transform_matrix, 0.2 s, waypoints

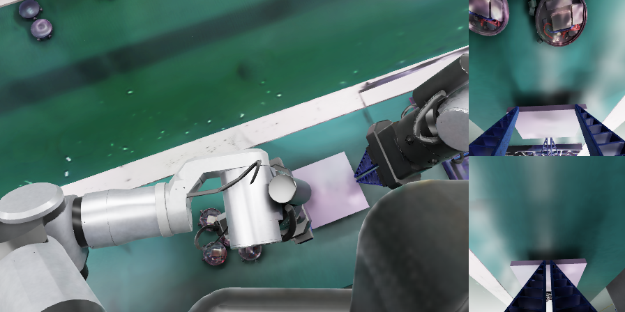R 286 -113 37, -11 30 -95, -94 -35 0, 8. L 242 2 35, 12 -29 -95, 93 36 1, 78. Camera 95 114 950, 24 0 -97, 0 -100 0
right matrix: 0.327 -0.938 -0.112 0.286 -0.890 -0.346 0.298 -0.113 -0.318 0.002 -0.948 0.037; gripper: 0.008
left matrix: -0.340 0.933 0.117 0.242 0.887 0.360 -0.291 0.002 -0.314 0.005 -0.949 0.035; gripper: 0.078

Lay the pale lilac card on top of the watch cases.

right matrix: 0.289 -0.952 -0.100 0.260 -0.900 -0.306 0.310 -0.066 -0.326 0.000 -0.946 0.037
left matrix: -0.286 0.953 0.100 0.224 0.903 0.303 -0.306 0.045 -0.322 0.003 -0.947 0.037
